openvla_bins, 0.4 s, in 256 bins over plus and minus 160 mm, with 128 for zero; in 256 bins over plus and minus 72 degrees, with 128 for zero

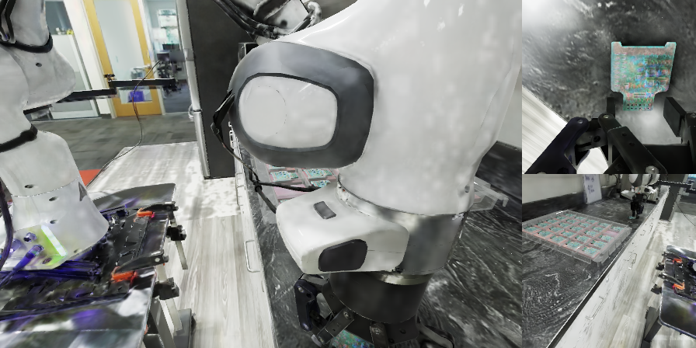R 96 210 271, -3 93 37, 83 23 -50, 53. Camera 324, -3 -89 -45

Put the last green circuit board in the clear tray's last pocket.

128 127 127 128 128 128 0
